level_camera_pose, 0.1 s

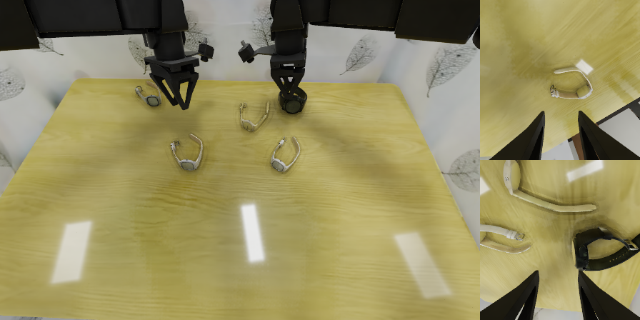R 113 349 398, 17 97 -20, 24 15 96, 42. L -137 341 349, 2 92 -40, 74 -28 -61, 36. Base. Camera 443, -1 86 51, 100 1 0
R528587349517597480524515596042 L466585337502592460574472439036 B500500500

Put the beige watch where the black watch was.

R528587349517597480524515596043 B510498500
